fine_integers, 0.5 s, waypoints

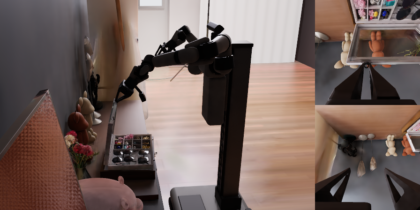R 280 -253 399, 78 0 -62, 2 100 2, 89. L 521 187 281, 64 -2 -77, 6 100 2, 14. Camera 482 1800 838, -9 -93 -34, -100 10 0
28022,-25313,39868,356,22401,150,8944,52064,18710,28149,761,24454,-61,1402

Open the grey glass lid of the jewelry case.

28022,-25313,39868,356,22401,150,8944,53397,18162,28117,800,25207,-113,946
